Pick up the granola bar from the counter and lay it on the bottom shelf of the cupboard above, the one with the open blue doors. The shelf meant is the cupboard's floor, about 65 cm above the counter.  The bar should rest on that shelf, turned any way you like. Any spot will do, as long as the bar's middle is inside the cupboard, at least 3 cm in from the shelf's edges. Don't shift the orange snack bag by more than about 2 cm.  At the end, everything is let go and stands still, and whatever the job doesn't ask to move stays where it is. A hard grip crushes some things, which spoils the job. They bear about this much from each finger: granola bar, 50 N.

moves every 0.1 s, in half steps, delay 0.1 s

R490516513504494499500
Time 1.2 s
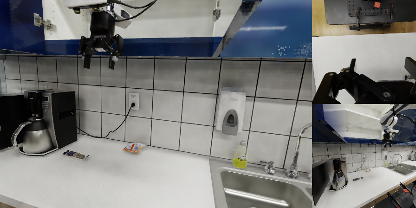C510 R457499374496598480403502526088e423439275

R481530524506486498500
R460560547513472498500
R444582562518462497500
R431606577522452499500
R421620585526446501500
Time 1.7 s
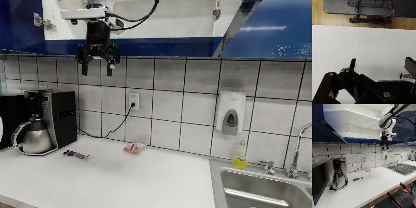C510 R452507381501599486401503514088e424438275

R417628590526442505500
R419630591528440507500
R420630593527440510500
R421630595527440510500
R423630598527440512500
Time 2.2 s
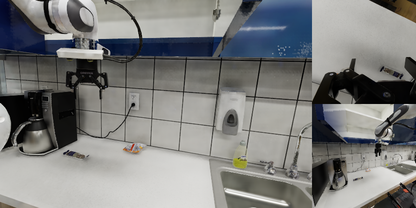C510 R437530399501600503402502478088e426438280

R425630599525438514500
R429630601524438515500
R431632604522440516500
R435634609522440519500
R439636611522440519500
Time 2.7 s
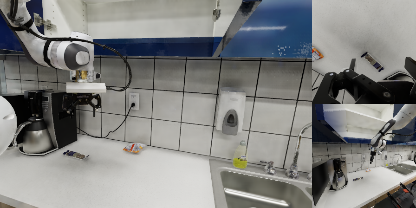C510 R422554417488598518417500444088e427437300

R443634620522440519500
R446634628520440517500
R448636634520440520500
R448640637518438521500
R456630631517444522500
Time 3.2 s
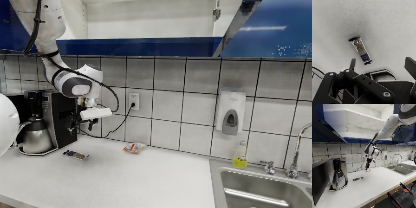C510 R410578434468593521444499417088e425445329

R463620620512450523500
R471594602510460523500
R475570586507468520500
R481538562506478515500
R484516542506486511500
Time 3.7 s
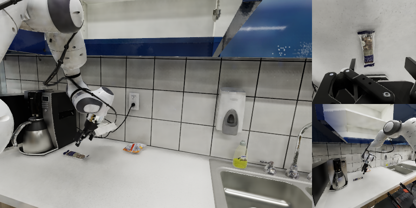C510 R405598449455588515467499405088e428462352

R489500526504492509500
R491492514503494508500
R494490509502496506500
R495492506502496506500
R498496504
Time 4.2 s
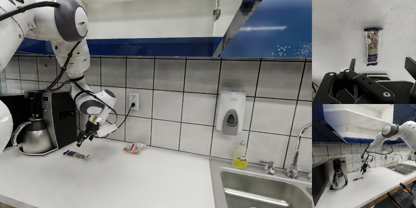C510 R403599453452586514471500404088e429466355

hold
hold
hold
hold
hold
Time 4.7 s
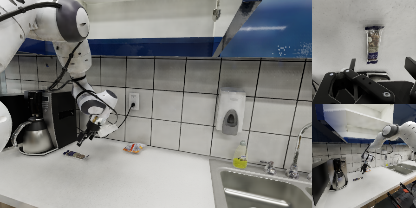C510 R403599453450585514472500404088e430466356

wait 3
R486520508
R469540516
R450568523499496498500
R437592530500492497500
R444594532502494496500
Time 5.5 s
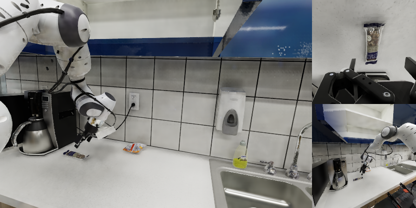C510 R398603454448585512474498403088e429470358

R453590530504496495500
R472570526504498495500
R482550523504500495500
R492532519504500495500
R496520515504502495500
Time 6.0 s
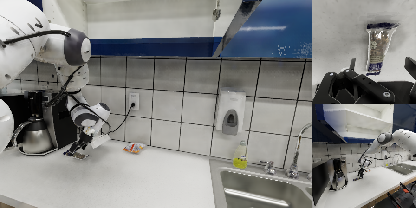C510 R390617456448585510476497403088e427480365

R498512511504502495500
R500508510504500495500
R500508507504500495460
R502508506504500495460
R502508506504500495460
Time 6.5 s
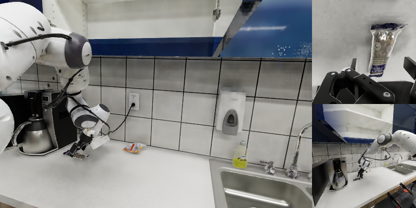C510 R390618458448585511476498403080e427482366

R502506506504500495460
R501506504502500496460
R501504502500500497460
R500502500500500497460
R503500500499500498461
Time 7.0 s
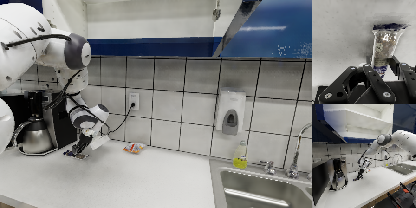C510 R389619458449585512476500403034e426483366

R504500499499500498470
R503500498499500498477
R503500498499500498477
R503500498499500498477
R503500498
R503500498
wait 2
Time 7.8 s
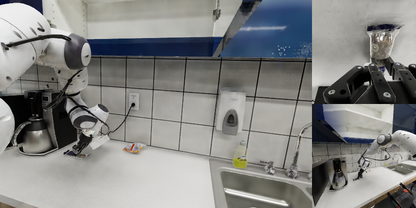C510 R390619459449585512476500403023e426483366

hold
hold
hold
hold
hold
hold
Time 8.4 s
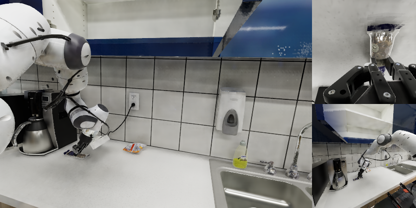C510 R390619459450586512476500403023e426483366

hold
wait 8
R500502497500500500534
R500502497500500500534
R500506497500500500534
R499506498500500500526
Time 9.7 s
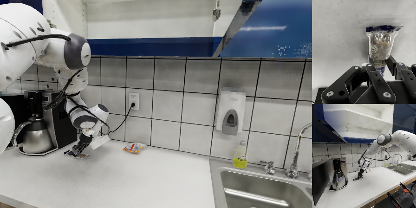C510 R390620458450586512476500403034e426483366

R497504502501500502518
R495502506501500502509
R494500509501500502460
R496500511501500502460
R494500512501500502460
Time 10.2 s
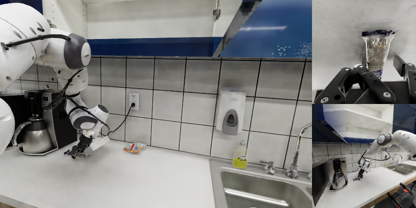C510 R391621457450586511476499403049e426483366

R493500510501500502460
R493500510501500502464
R493500510501500502471
R494500512501500502472
R496500511501500502472
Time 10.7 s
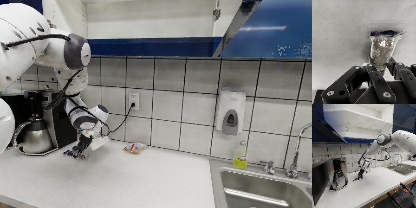C510 R390620457450586511476499403028e426483366

R498500507
R497500502
hold
hold
hold
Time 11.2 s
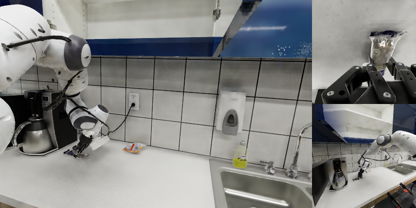C510 R390621458450586512476500403028e426484367

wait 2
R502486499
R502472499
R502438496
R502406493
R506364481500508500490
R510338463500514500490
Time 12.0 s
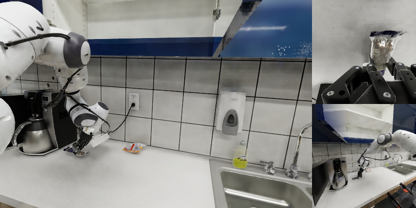C510 R389615460449585512475500403028e426480365

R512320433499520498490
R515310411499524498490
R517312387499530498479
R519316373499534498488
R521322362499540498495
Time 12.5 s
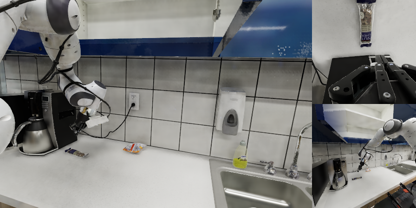C510 R390585455451585519463500407002e425461350

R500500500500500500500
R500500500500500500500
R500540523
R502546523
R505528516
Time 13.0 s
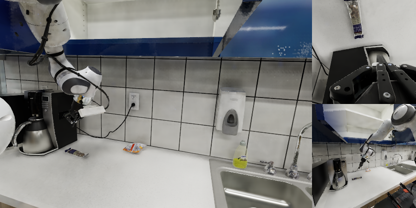C510 R390573448452585521456498410000e425450338

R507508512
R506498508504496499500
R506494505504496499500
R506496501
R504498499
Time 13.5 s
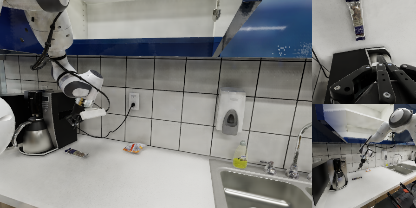C510 R390575450452585521457498410000e425452341

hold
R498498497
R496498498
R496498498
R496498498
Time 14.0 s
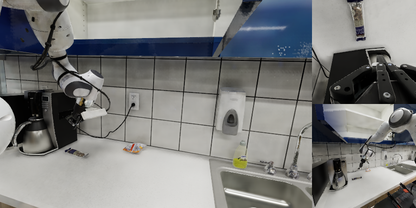C510 R391575450452585521458499409000e425452341

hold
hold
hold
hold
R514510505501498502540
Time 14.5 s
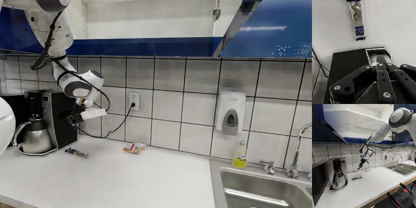C510 R390575450452585521458498409000e425453341

R527524512501498502540
R538558524502494503540
R546590535504494505540
R538612544503492508540
R526624551504492509540
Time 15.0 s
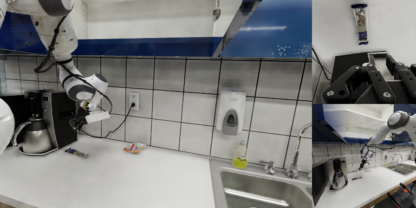C510 R396581452451585521460499409032e426455345

R509610548504494509540
R498592544504494509540
R495558536505496506533
R494532529504498505525
R495514524504500502516
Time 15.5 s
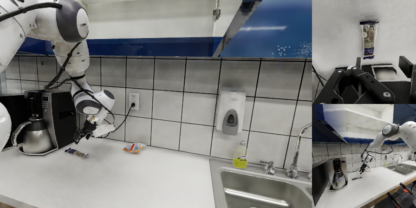C510 R398597456447582520463499407075e430466355

R496506518504502502508
R496506515
R498508511
R503510510
R503510508
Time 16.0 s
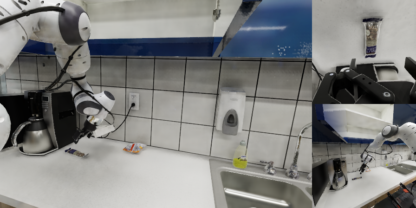C510 R398598458446582521463499407088e431467357

R502506506
R500502503
hold
hold
hold
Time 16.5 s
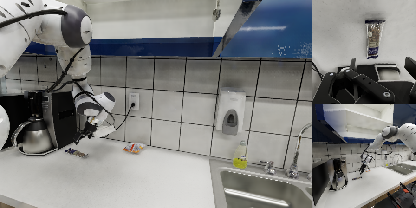C510 R398599459446581522463500407088e431469358

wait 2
R491516502
R482532506499498498500
R468556514499496498500
R460574520
R455588526500494500500
R453592528500494500500
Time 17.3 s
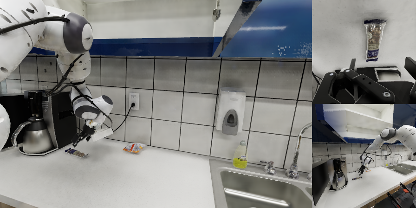C510 R394605459446582521464500407088e430473360

R460582527
R468570527
R477552522
R483538518
R488524514
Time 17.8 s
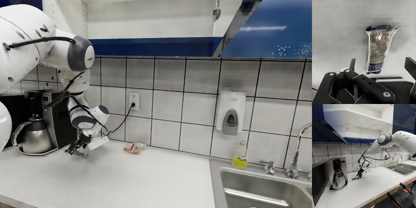C510 R387617462445581519465499406088e429484367

R493518510
R495512506
R496510505
R497508502500498497460
R497508502500498497460
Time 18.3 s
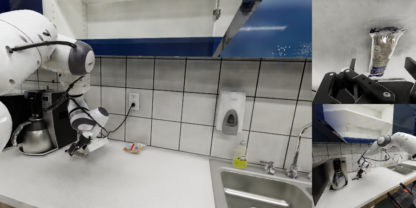C510 R386620464445581520465499406086e428486368

R497508502500498497460
R498508501500498497460
R498508501500498497460
R500506500500498497460
R502504499499498498460
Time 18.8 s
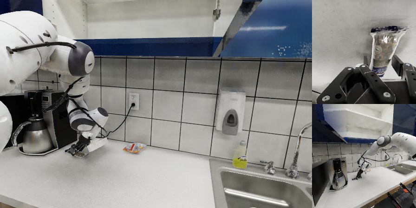C510 R386620464445581520465500406043e428487368

R504502499499498498461
R504502499499498498470
R503502498499500498472
R502502496497500500472
R502502496497500500472
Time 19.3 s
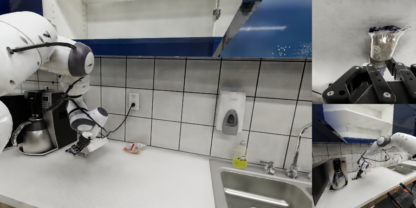C510 R386620464446581520466501406028e428487368

R502502496
R502502496
R502502496
R501502494
R501502494
R499502496
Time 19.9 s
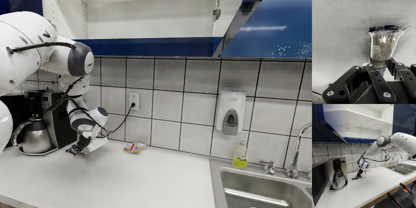C510 R386620464446582519466500406028e428487368

hold
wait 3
R499486496
R499472496
R501440494
R500406493
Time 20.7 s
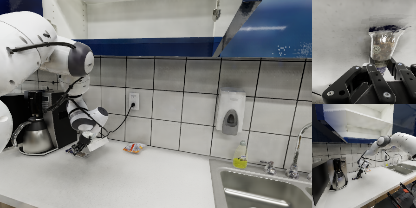C510 R386620464446582519466499406028e427486368

R498360481501506502490
R500326467501512502490
R504304442500520500490
R507294420500524500490
R509296396500528500490
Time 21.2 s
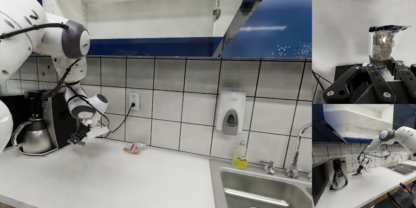C510 R387600464447582522461499408028e427472360

R511300382503532500490
R514310369503536500490
R518318361503540498490
R520322357503542498490
R522326356505544496490
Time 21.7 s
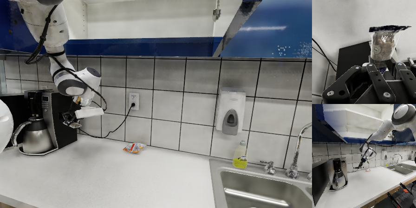C510 R389567448451582530444497417028e425448334

R523326358506544498490
R527326360505544496490
R530324367506544495490
R531322374506546495490
R532320383506544495490
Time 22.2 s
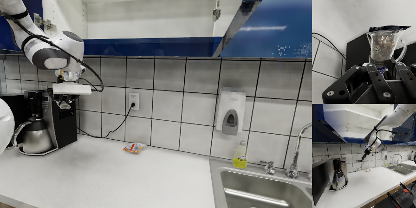C510 R391537429461582542424497435028e422437296

R538320394504544495490
R540318410504544495490
R540318427505544494490
R538316447504542492490
R532312463502540493490
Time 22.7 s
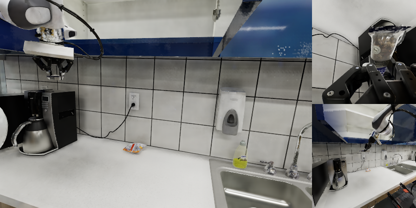C510 R397504414474582551409497458028e415443263

R527310480502538493490
R526308491504536495490
R525310506502532496490
R525312516501528494490
R530322550499522496490
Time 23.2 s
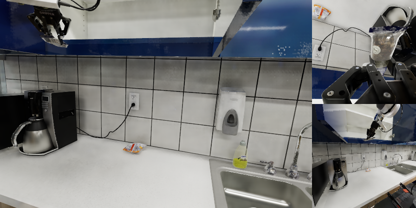C510 R404469409488581557402498481028e407448257

R533334580499516496490
R540380630499508498490
R543424668
R541472684
R535498686497494500490
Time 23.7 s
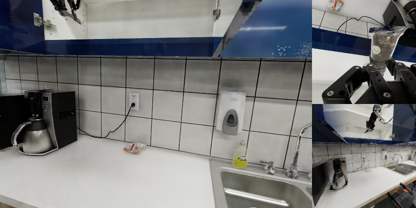C510 R414446422496581558400500493028e409441273

R525506676500494500490
R518502664503494500490
R511498642506494501490
R508496627507494502490
R504496605508494501490
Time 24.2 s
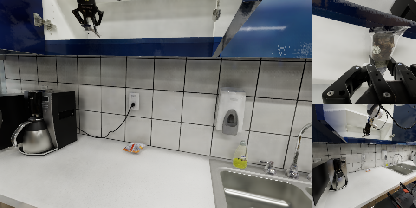C510 R423452449496584555400500493028e420437299

R499498588508494501490
R492500569508494501490
R488500554508494501490
R483498538508494501490
R482496529508494501490
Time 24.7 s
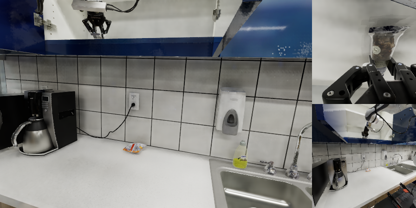C510 R426457462496584555400500493028e426438310

R480494520507494500490
R481494514507494500490
R480494513507494500490
R480494510507494500490
R480494510507494500490
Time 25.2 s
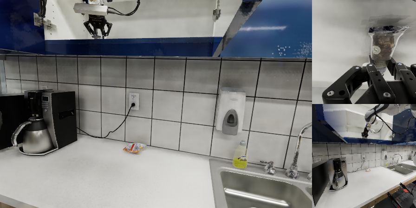C510 R427459463495583555400499492028e427439312

R479494508507494500490
R479494508507494500490
R478494507507494500490
R479494506507494500490
R482494503504494499490
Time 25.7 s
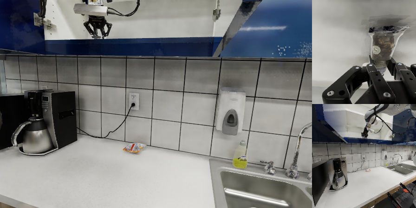C510 R426459464495583556400499492028e427439312

R490494500
R498492497
R500494497
R502494496
R499496496
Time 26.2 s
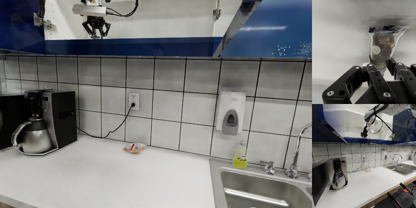C510 R424459465495582557400500490028e426439312

R498498497
hold
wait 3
R499504498
R499506498
R499508498500502500540
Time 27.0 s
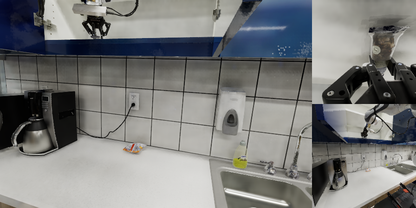C510 R424458465494582557401500490028e426439312

R500508500500502500540
R500502500500502500540
R500498500503502500540
R502480486503502500540
R502464473503500500534
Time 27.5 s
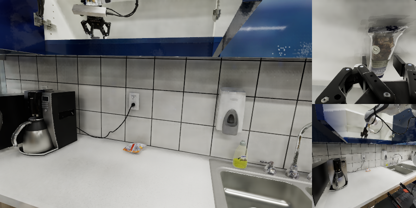C510 R424459464494582557401500490057e426438311

R509444438502500499526
R513432405499500498517
R519434363497502500509
R521440334
R521458332
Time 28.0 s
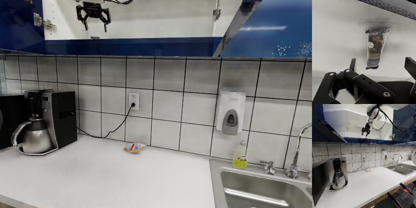C510 R425448452492581558401499489088e422437302

R519472338
R515488371
R511498402
R507506442
R503510470
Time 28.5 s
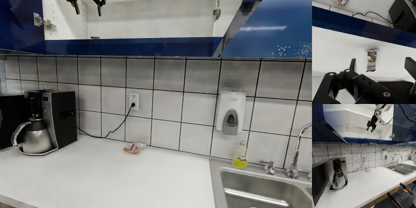C510 R428440428495581558400500491087e412438282

R502510489
R500508497
R500504500
hold
hold
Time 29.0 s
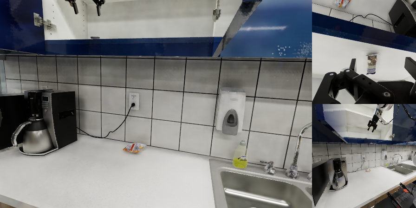C510 R428442425495581558400500491087e411439279

hold
hold
R501500504
R501500504
R502498503
